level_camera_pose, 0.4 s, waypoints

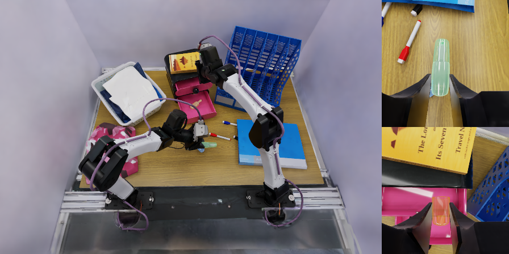R 56 745 683, -23 62 75, 95 -3 31, 23. L 53 858 391, 88 47 4, 4 1 -100, 26. Camera 953, 0 87 48, 100 0 0
R514686421477562575595497531023 L513715348588547504504501400026

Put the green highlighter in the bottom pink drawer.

R513693423481564574596498527000 L506706356589546503503499400000
